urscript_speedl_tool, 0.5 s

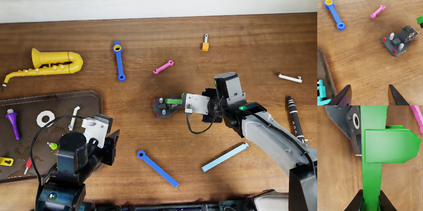R 139 802 319, -34 82 47, 8 -47 88, 14. L -135 717 197, 33 58 74, 94 -11 -33, 36. Camera 890, 0 93 36, 100 0 0

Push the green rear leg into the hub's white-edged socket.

speedl(in_tool([0.069, -0.015, -0.002, -0.08, 0.30, -0.57]), a=5) # right
rq_move(255) # right
speedl(in_tool([0.023, 0.088, 0.067, -0.39, -0.49, -0.24]), a=5) # left
rq_move(157) # left
